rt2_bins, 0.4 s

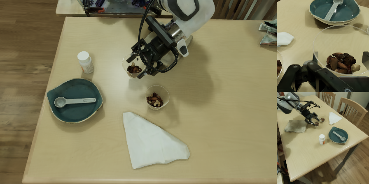R 566 72 73, 43 -74 -51, -86 -51 0, 78. Camera 946 76 641, -45 2 -89, 1 100 2

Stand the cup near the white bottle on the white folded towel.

0 78 166 142 128 128 128 27
